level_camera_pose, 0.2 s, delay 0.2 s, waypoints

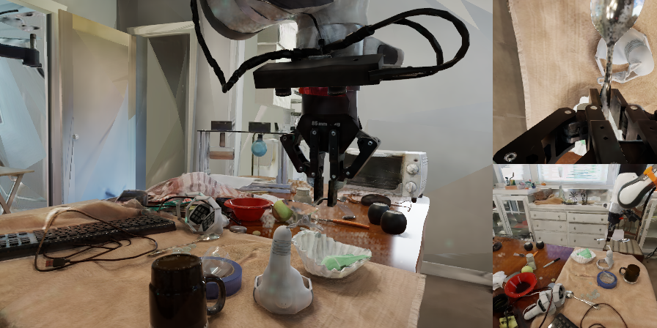R 114 84 439, 5 99 9, -85 0 53, 12. Camera 262, 0 10 100, 100 -4 0
R528521360505599509415500553012

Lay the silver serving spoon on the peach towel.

R533523346505600507414500551000
